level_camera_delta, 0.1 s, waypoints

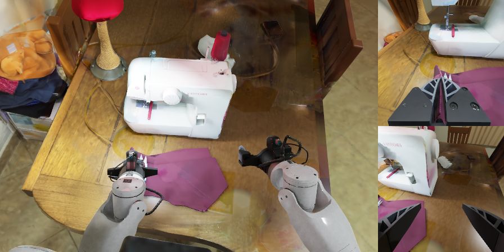R 292 844 446, -15 62 77, 98 0 19, 89. L -85 955 440, -3 67 74, 100 -1 5, 7. Camera 1039, 8 85 52, 100 -10 0

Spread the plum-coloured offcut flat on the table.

R500500500500500501501 L464499496503499460493
